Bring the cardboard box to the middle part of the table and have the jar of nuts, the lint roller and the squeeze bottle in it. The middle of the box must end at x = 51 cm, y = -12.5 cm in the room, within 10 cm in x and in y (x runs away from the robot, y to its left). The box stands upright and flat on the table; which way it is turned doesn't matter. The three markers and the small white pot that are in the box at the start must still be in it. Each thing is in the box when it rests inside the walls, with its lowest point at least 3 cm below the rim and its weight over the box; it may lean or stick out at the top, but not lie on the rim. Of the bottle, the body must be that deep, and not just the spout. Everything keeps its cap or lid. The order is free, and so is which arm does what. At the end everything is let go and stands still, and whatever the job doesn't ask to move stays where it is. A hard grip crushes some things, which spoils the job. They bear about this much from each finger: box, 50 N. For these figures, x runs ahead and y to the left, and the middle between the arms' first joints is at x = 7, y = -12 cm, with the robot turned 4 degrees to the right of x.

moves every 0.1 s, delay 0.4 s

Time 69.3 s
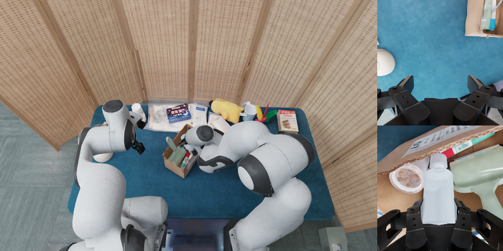C558 R500775394477589539419504442043e561645309 L437741363500600500586500450085e454648248

R499501503
R499501503
R499501502
R498501501
hold
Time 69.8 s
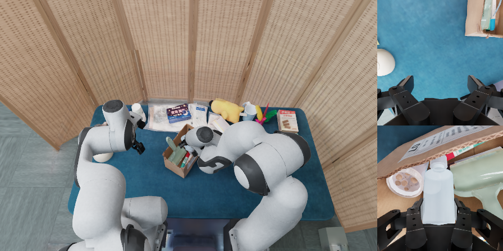C558 R500777394477589539418504442043e559646310 L437741363500600500586500450085e454648248

hold
hold
hold
R501499500500500500519
R500499500500500500519
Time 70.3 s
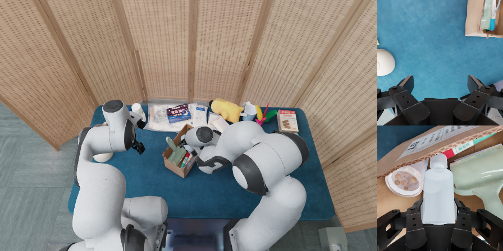C558 R500777395477589539418504443043e558646310 L437741363500600500586500450085e454648248

R500499500500500500519
R500500500500500500513
R503494498e501496491
R505487497e506493485
R509472492
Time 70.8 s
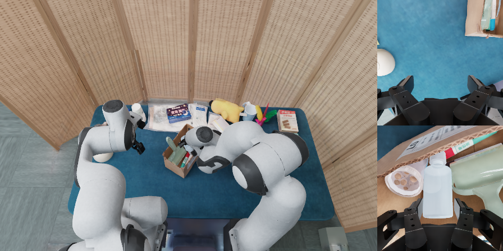C558 R500777395477589539418503443058e558646310 L437741363500600500586500450085e454648248

R515457485501496498500
R519443482501495497500
R523433480501495496500
R522429478501495496500
R519429477500495496500
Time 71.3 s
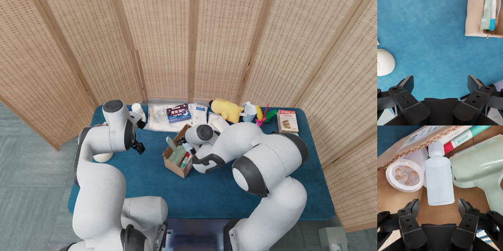C558 R499771396476588540415500447062e561644303 L437741363500600500586500450085e454648248

R517433477500495496523
R515437478499495496523
R512451480499495496520
R509463483499495496511
R507480487499495497500
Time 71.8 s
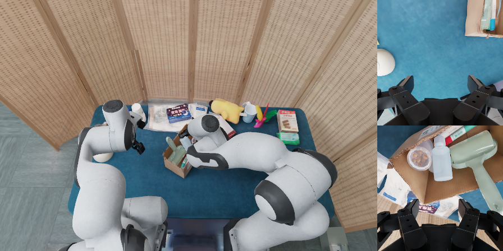C558 R503748395476588541415501447065e570639288 L437741363500600500586500450085e454648248

R505492489499495497500
R505499491499495496500
R505502492499495496500
R505502492499495496500
R504502492499495496500
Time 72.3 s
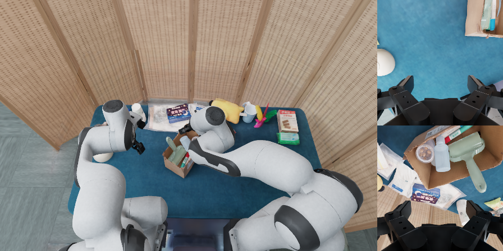C558 R505733391476588541415502447085e577638276 L437741363500600500586500450085e454648248

R504501493499496497500
R503499495500497498500
R502499496
R501499497
R501500498
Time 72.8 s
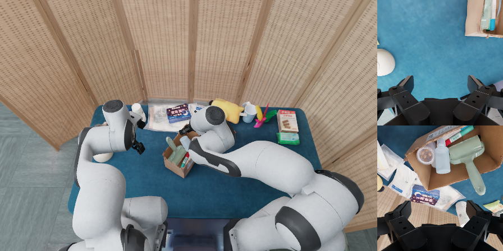C558 R505734390477589540417503445085e578638275 L437741363500600500586500450085e454648248

hold
hold
hold
hold
hold
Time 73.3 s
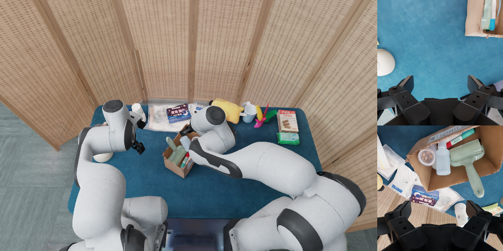C558 R506734389477589539418504443085e578638274 L437741363500600500586500450085e454648248

hold
hold
hold
hold
hold
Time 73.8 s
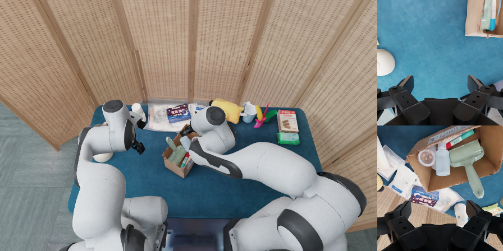C558 R506734389477589539418504443085e579638274 L437741363500600500586500450085e454648248

hold
hold
hold
hold
hold
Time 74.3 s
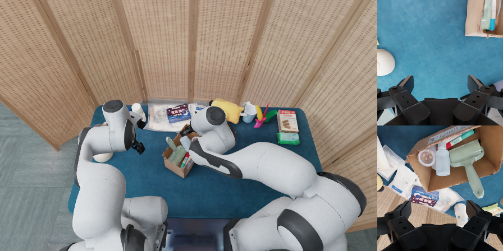C558 R506734389477589539418504443085e579638274 L437741363500600500586500450085e454648248

hold
hold
hold
hold
hold
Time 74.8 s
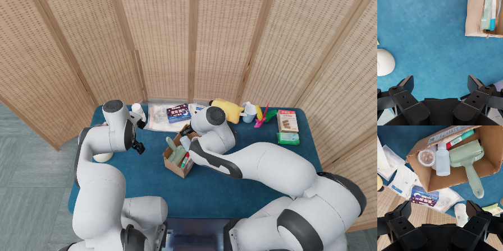C558 R506734389477589539418504443085e579638274 L437741363500600500586500450085e454648248

done
